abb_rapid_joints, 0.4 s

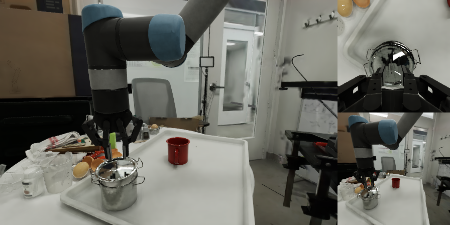R joints -172 -59 109 -141 -96 62, 557 182 144, 4 -11 -99, -82 -57 3, 27. Camera 296 481 309, 38 -91 -18, -92 -39 0
MoveAbsJ [-172.4,-59.3,109.0,-140.8,-96.4,62.5], vmax, fine, tool0;
g_MoveTo 26.8;

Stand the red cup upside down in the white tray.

MoveAbsJ [-170.8,-66.9,115.6,-143.4,-111.6,69.8], vmax, fine, tool0;
g_MoveTo 33.8;
